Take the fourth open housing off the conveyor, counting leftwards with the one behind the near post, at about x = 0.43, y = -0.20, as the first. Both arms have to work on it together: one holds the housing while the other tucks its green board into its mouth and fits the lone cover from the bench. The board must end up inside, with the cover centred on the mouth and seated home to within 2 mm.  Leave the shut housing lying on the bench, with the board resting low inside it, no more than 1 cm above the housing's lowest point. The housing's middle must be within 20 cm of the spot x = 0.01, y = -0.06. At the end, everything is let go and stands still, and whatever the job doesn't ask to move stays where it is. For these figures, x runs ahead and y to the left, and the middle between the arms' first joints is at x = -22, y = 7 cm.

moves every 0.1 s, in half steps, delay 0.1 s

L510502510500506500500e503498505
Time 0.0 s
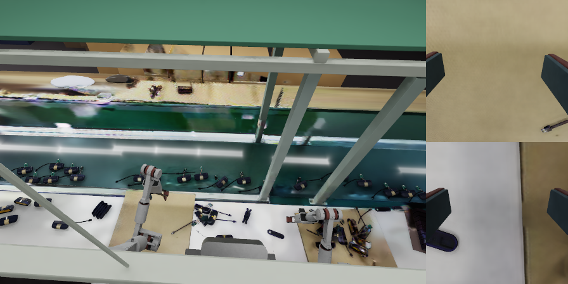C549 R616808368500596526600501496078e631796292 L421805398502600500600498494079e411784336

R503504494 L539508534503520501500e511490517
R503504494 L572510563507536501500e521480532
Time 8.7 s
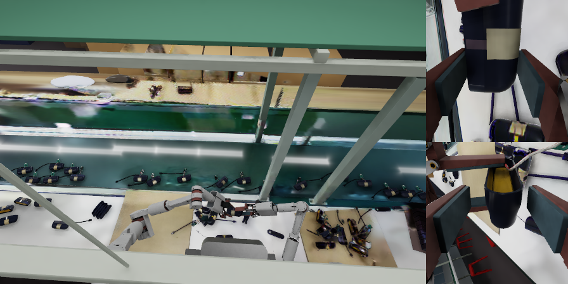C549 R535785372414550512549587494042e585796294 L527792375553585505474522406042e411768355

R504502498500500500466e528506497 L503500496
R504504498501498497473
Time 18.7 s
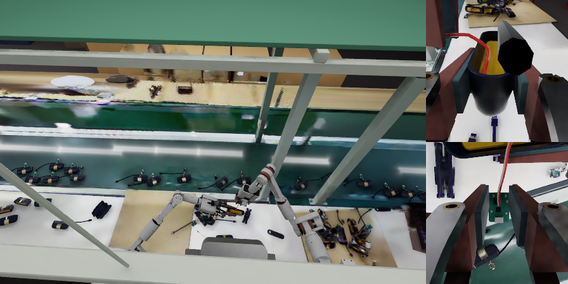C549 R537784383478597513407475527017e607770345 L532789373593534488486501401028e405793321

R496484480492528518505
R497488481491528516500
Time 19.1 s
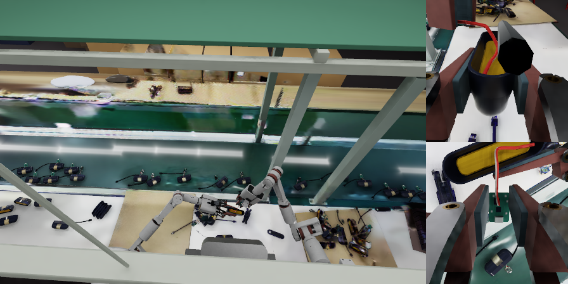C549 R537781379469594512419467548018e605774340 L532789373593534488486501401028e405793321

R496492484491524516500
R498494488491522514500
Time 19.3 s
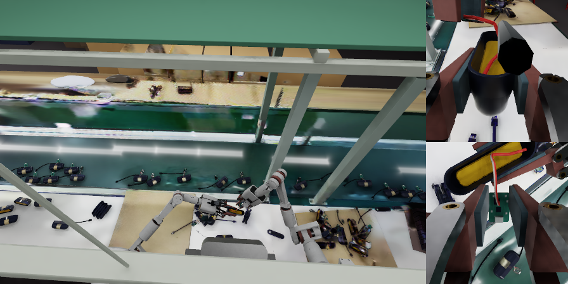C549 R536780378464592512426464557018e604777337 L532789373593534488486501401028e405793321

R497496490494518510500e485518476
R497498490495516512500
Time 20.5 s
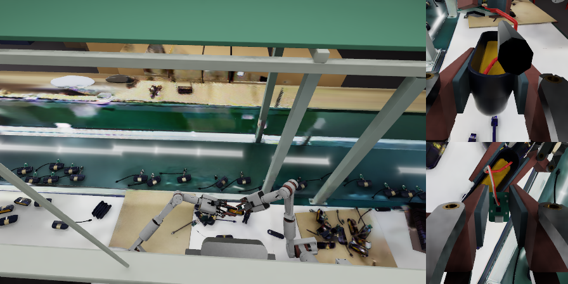C549 R535778373450585517460460582018e599786325 L532789373593534488486501401028e405793321

R498500496495514507500
R500500496496516509500
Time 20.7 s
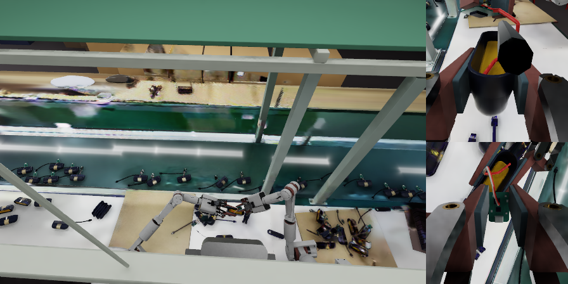C549 R535778373448583518466460585018e598787322 L532789373593534488486501401028e405793321

R497500495495518512500
R499500494492518511500
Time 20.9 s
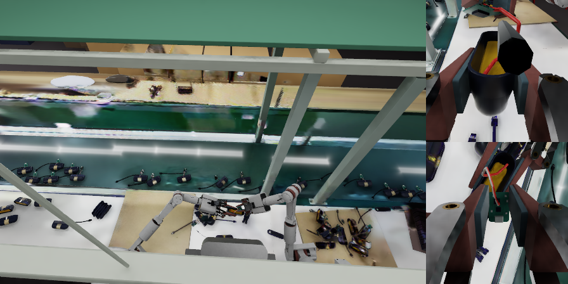C549 R535778373446582521473460588018e597789320 L532789373593534488486501401028e405793321

R499500494491522514500
R498500496492526515500
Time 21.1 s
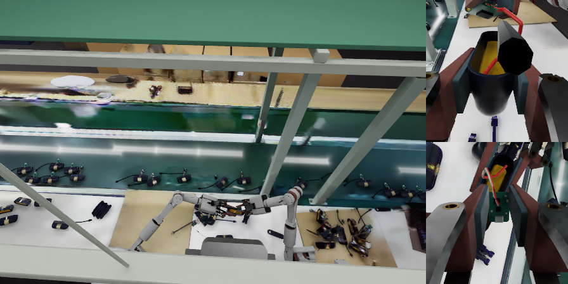C549 R535778372444580522482462591018e595790316 L532789373593534488486501401028e405793321

R498500496496516509500
R498500496494516510500
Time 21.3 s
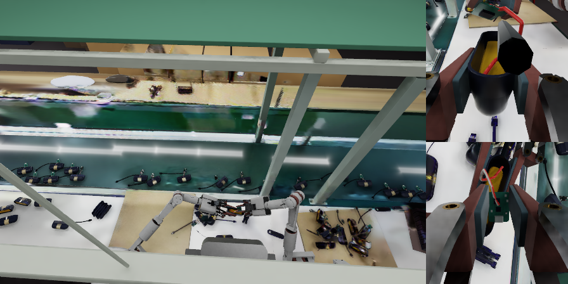C549 R535778372442577525492464593018e594792312 L532789373593534488486501401028e405793321

R499500498491526516500e496514463
R498500496491528516500e497516456
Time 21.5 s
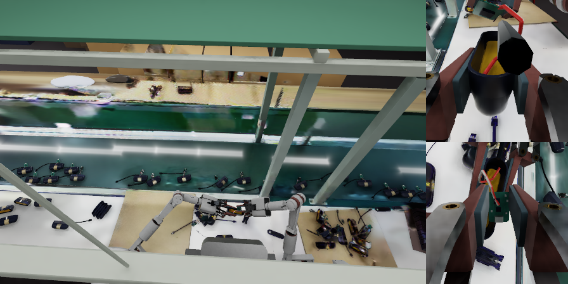C549 R534777372440575528501466594017e593793309 L532789373593534488486501401028e405793321

R501502497491528516500
R501502497494514510500
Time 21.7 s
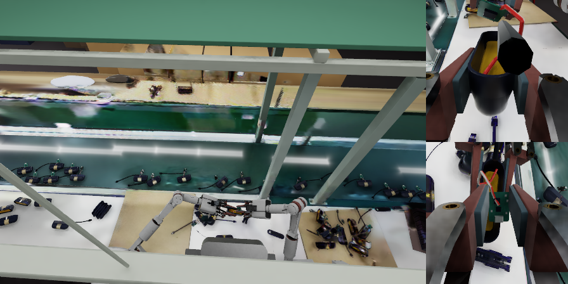C549 R534777372439572532514470594017e592795305 L532789373593534488486501401028e405793321

R498502496
hold
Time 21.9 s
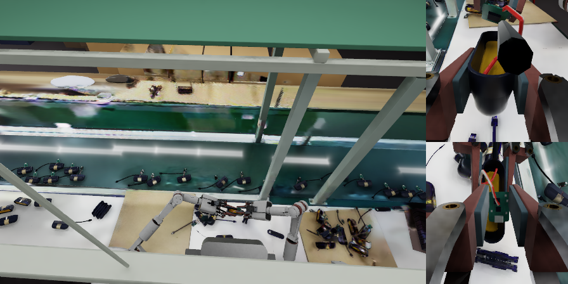C549 R535778371438571533518472594017e591796302 L532789373593534488486501401028e405793321

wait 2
R503506501
R503514501
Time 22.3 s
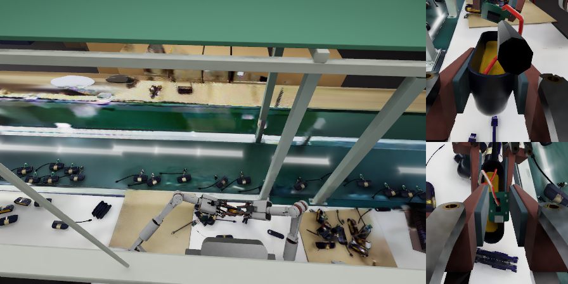C549 R534778372438571534518471594017e591796301 L532789373593534488486501401028e405793321

R502514499
R501514497
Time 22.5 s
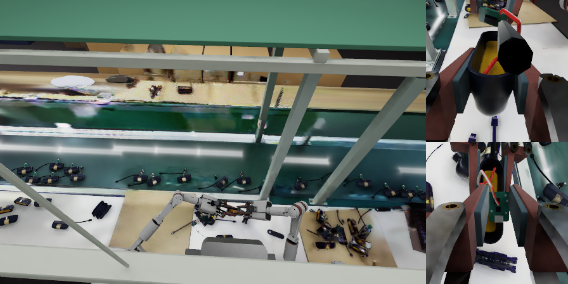C549 R535779372438571534518471594017e592796300 L532789373593534488486501401028e405793321

R501510493496500500500e517504498
R502508490491500500500e517500507
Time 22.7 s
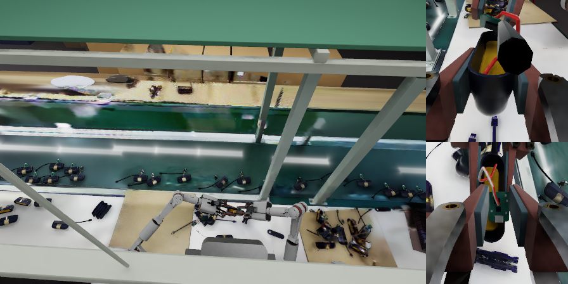C549 R535780372438571533519472594017e592797299 L532789373593534488486501401028e405793321

R504508498480496501500
R504508503469494505500
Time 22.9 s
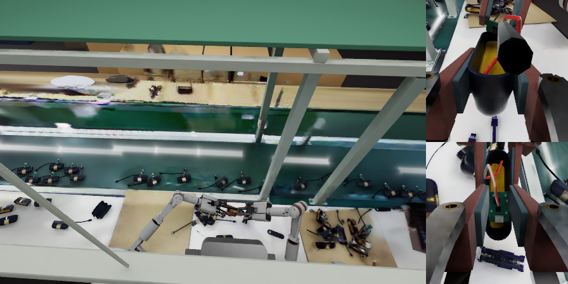C549 R535782370438573529518477596018e594796301 L533789373593534487486501401028e405793321

R505508509471494504500
R506510511475494504500
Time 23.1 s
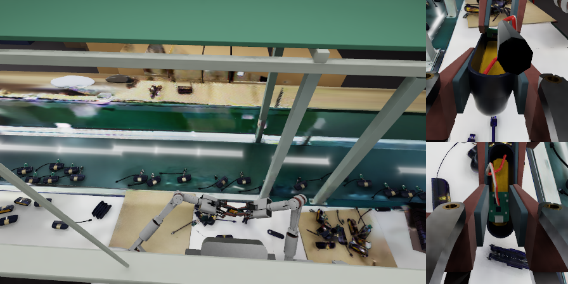C549 R536783371436575518515489598018e593794306 L533789373593534487486501401028e405793321

R504502507486498503515
R499498503496500500515
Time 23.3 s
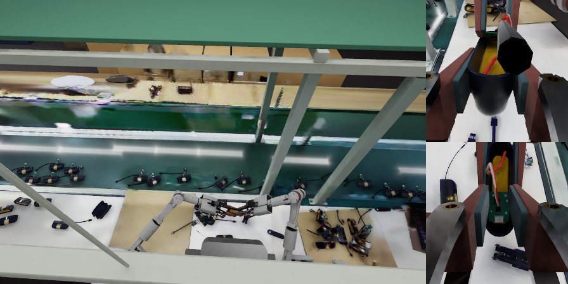C549 R536783372434575511513497599019e592793310 L533789373593534487486501401028e405793321

R502488499500500500511e511496512
R504478500e512494518
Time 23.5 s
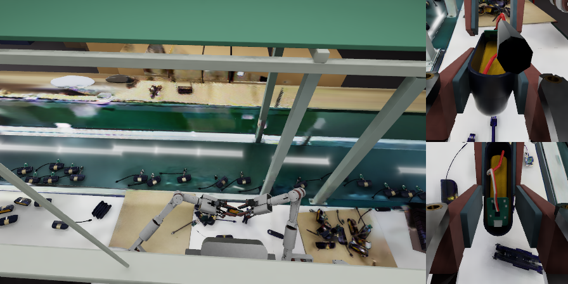C549 R536783372434575510514499599030e592792311 L533789373593534487486501401028e405793321

R530454497500500500511
R551428493500500500511
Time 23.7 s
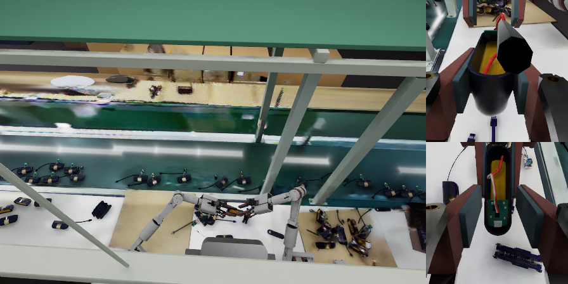C549 R538780371434575510513499599032e594791314 L533789373593534487486501401028e405793321

R530454502502500499507
R505488504
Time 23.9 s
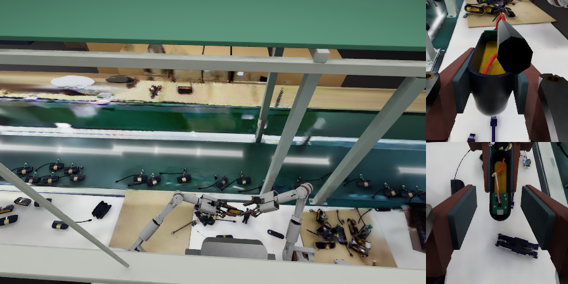C549 R542773371434575510513499599040e594788319 L533789373593534487486501401028e405793321

hold
hold
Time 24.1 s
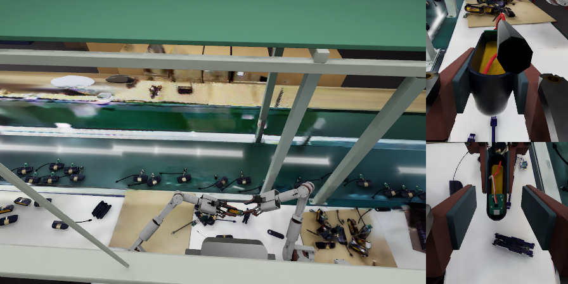C549 R543772371434575510513498599040e595788321 L533789373593534487486501401028e405793321

hold
R520530496496504488500e516508491
R579600483487514459500e560520477
R650662463480524429500e607528458
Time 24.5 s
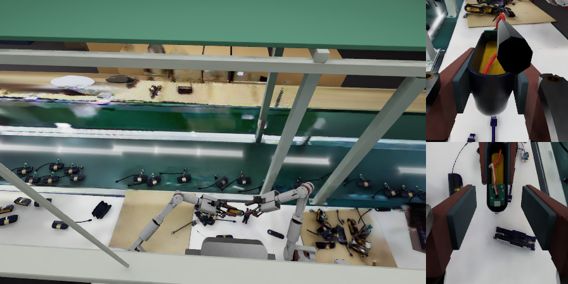C549 R547778370441580510516500599040e598789319 L533789373593534487486501401028e405793321

R695674441477526415500e628526447
R690638432478524421500e617516447
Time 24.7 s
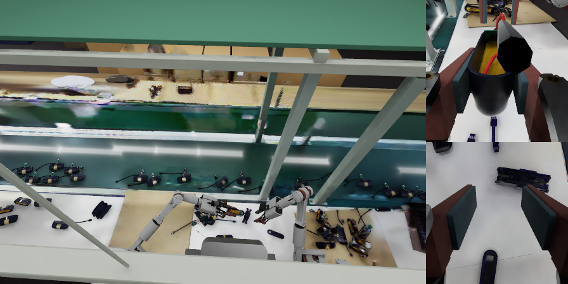C549 R565797366468595507526502597040e610792314 L533789373593534487486501401028e405793321

R632580450488516448500e579506462
R552528479497504481500e533502482
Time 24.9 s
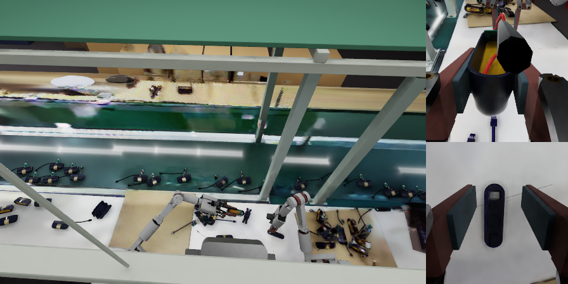C549 R583810359495600501534501594040e621793310 L533789373593534487486501401028e405793321

R512504496
hold
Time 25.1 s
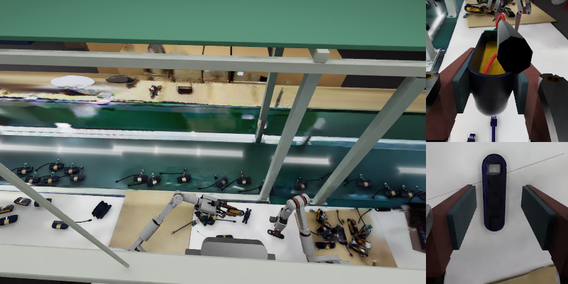C549 R587812357500600501536500593040e624793308 L533789373593534487486501401028e405793321

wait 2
R503510496
R508520494
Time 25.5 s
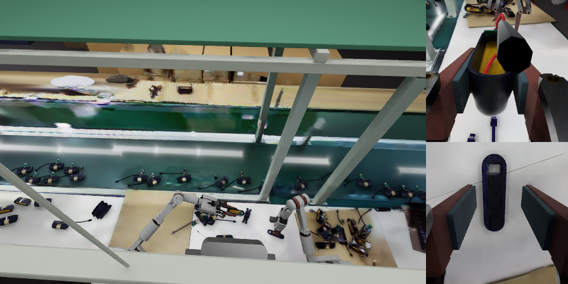C549 R587812357499600501535499594040e624794307 L533789373593534487486501401028e405793321

R510522493
R509522491
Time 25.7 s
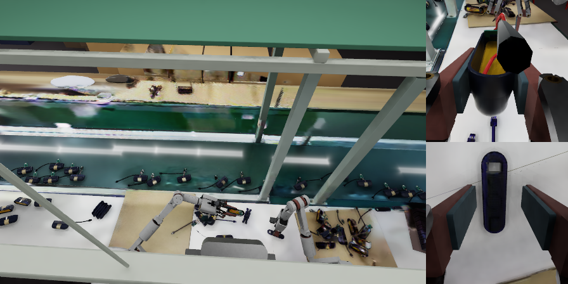C549 R588814357499600501535499594040e625794305 L533789373593534487486501401028e405793321

R509524491
R509524491
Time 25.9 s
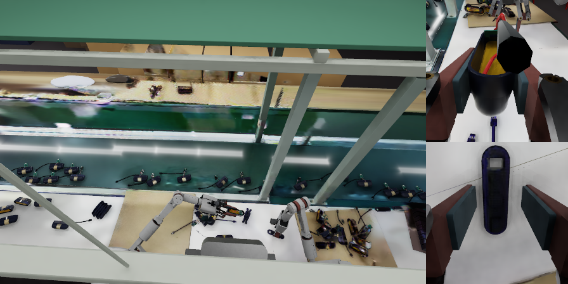C549 R589817356499600501535499593040e627795302 L533789373593534487486501401028e405793321

R504518495
R502514499
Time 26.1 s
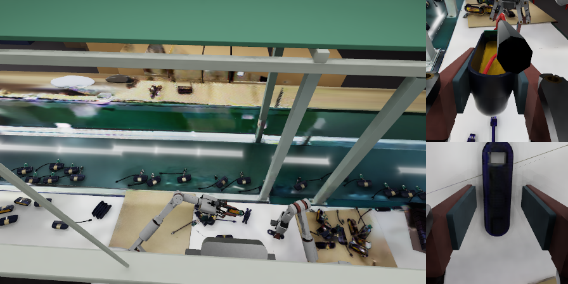C549 R590819355499600501535499594040e627795300 L533789373593534487486501401028e405793321

R502510499
R502510499
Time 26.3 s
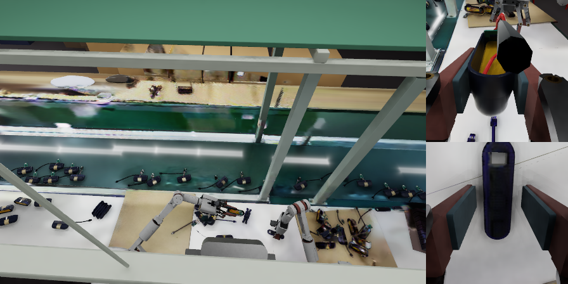C549 R590820355499600501535499594040e628796299 L533789373593534487486501401028e405793321

R500506500500500500460
R499502498500500500460
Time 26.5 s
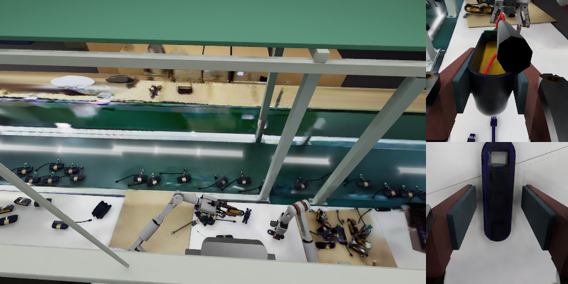C549 R590821355499600501535499594034e628796299 L533789373593534487486501401028e405793321

R500502500500500500473
R500500500500500500475
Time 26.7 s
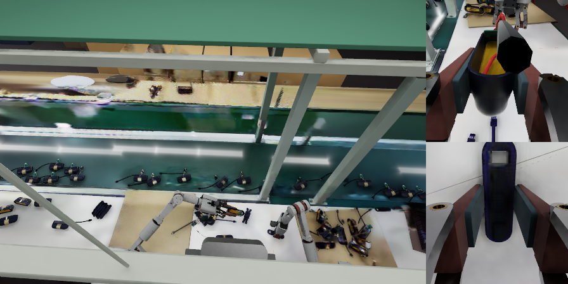C549 R590821355499600501535499594026e628796298 L533789373593534487486501401028e405793321

R500498500499500498475
R500498500499500498475
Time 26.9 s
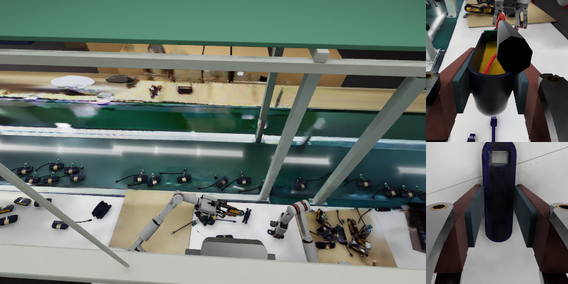C549 R590821355499600501535499594026e628796298 L533789373593534487486501401028e405793321

R500484500
R500472500
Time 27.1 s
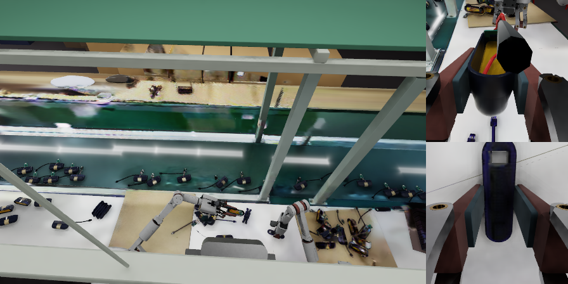C549 R590821355500600500535500594026e628796299 L533789373593534487486501401028e405793321

R477444512503496505490
R454420525503492510490
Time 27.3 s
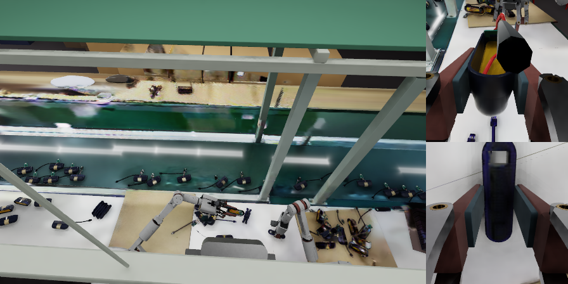C549 R589817355500600500535500594026e626795303 L533789373593534487486501401028e405793321

R445412529503492510490
R445410529505490509490
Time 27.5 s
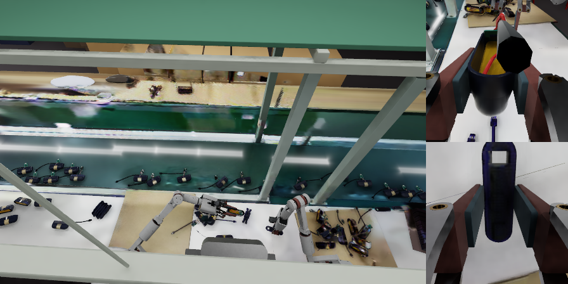C549 R584808357497600501532500595026e622792311 L533789373593534487486501401028e405793321

R445410529505490509490e453458586
R445410529505490509490
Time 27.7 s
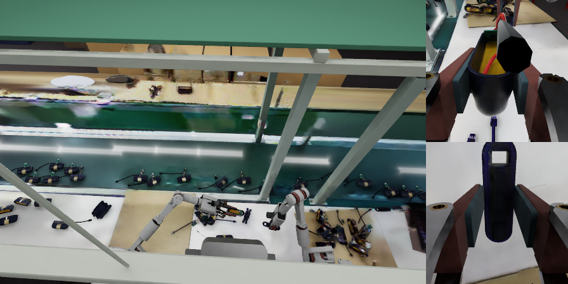C549 R578798360493600502528500596026e616789320 L533789373593534487486501401028e405793321

R441414529505490509490
R433418527502490508490
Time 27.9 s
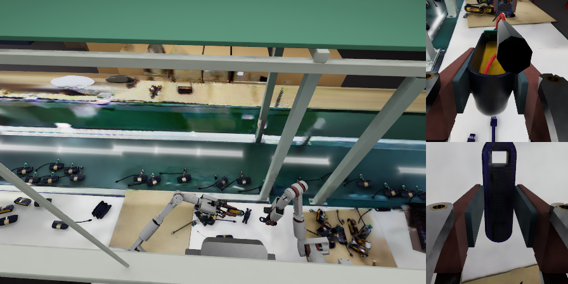C549 R573789363490599503524500597026e611784328 L533789373593534487486501401028e405793321

R425428525502490508490
R417436524505490509490
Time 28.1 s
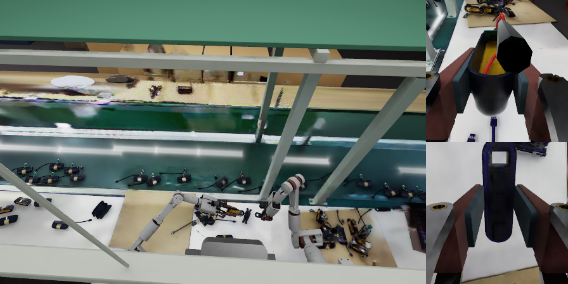C549 R565781365487599503521500598026e603778335 L533789373593534487486501401028e405793321

R414440521505488509490
R414440521503488510490
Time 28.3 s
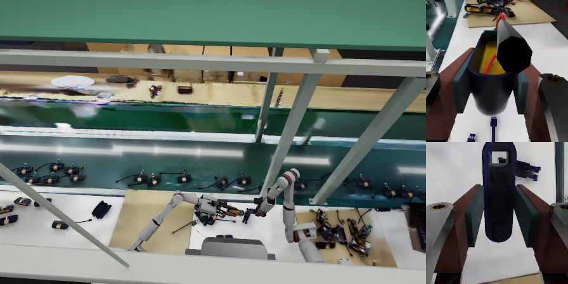C549 R556774368483599504517499599026e596773340 L533789373593534487486501401028e405793321

R450466513501494506490e472470524
R488490502e501490511
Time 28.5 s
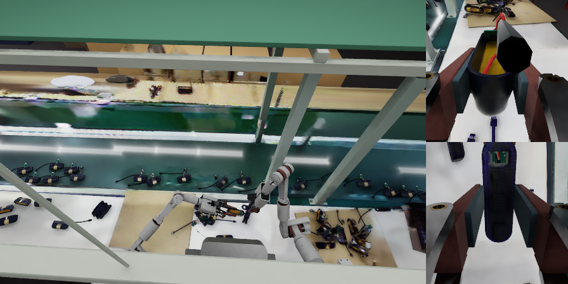C549 R548768370480598504513499599026e591769343 L533789373593534487486501401028e405793321

hold
hold
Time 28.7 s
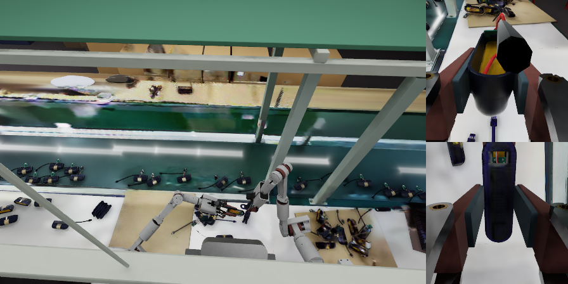C549 R548768370480598504513499599026e591768344 L533789373593534487486501401028e405793321

hold
R484518504513506495490e497516486
R447548510543514491490e491548453
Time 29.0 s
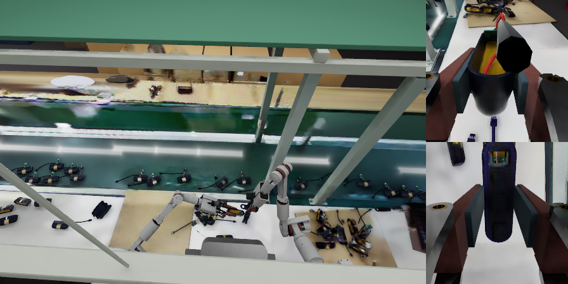C549 R547768370481598507515496599026e590769343 L533789373593534487486501401028e405793321

R420552502562512496490e488568427
R434528488550502500490e491556437
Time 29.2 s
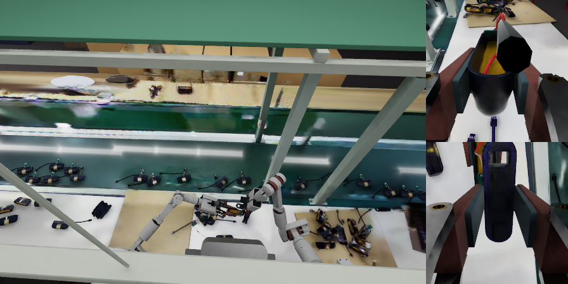C549 R540773372484595527520476595026e590774338 L533789373593534487486501401028e405793321

R473510487521498500490e497524472
R494502494
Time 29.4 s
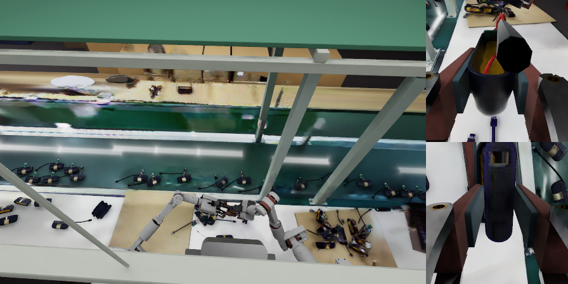C549 R534776370484590541520463591026e589779332 L533789373593534487486501401028e405793321

hold
hold
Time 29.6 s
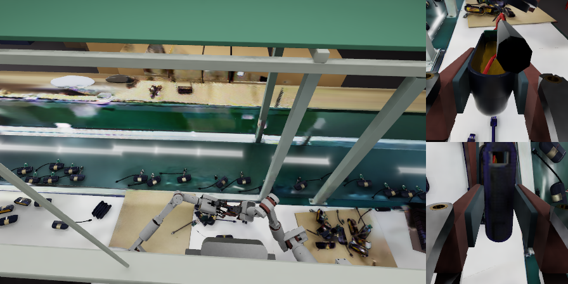C549 R534776370484590541520462590026e589780332 L533789373593534487486501401028e405793321

hold
R497514504496500500490e502506495
R492538506491498500490e508516482
R491544505489498501490e511518478
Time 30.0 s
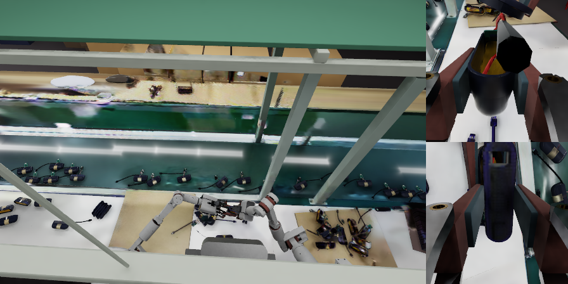C549 R533778371483590540520463591026e589781331 L533789373593534487486501401028e405793321

R498522501e508510489
R502504499
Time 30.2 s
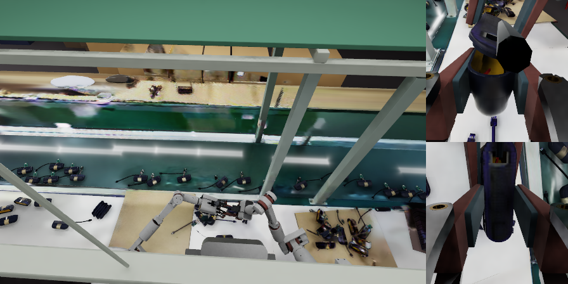C549 R532781372483591537520467592026e590782329 L533789373593534487486501401028e405793321

hold
hold
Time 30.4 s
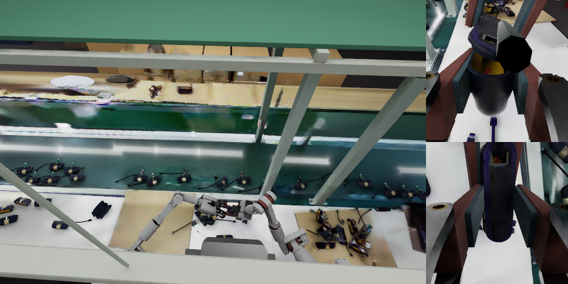C549 R532782372483591537520467592026e590782329 L533789373593534487486501401028e405793320

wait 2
R498500501
R497502499
R498504501488496502490
R499504503475494504490
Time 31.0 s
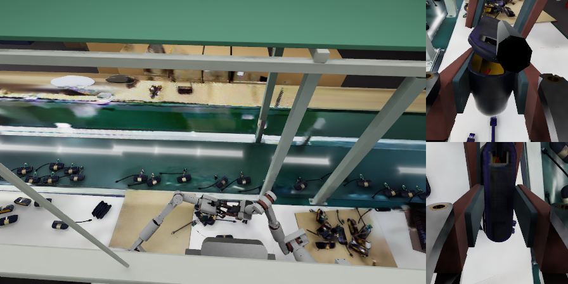C549 R532782371482592534520469593026e590782329 L533789373593534487486501401028e405793320

R499504503471494504490
R497502504469494505490e497476529
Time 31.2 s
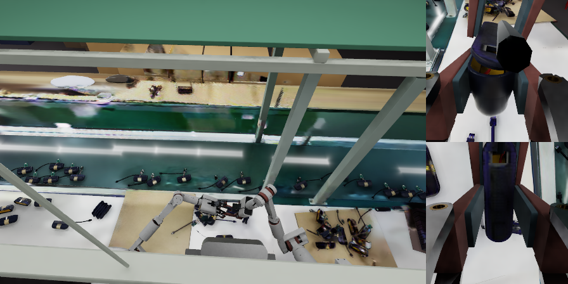C549 R533783371480595524517479596026e589781331 L533789373593534487486501401028e405793320

R497500504483498502490e508484523
R499502503489498501490
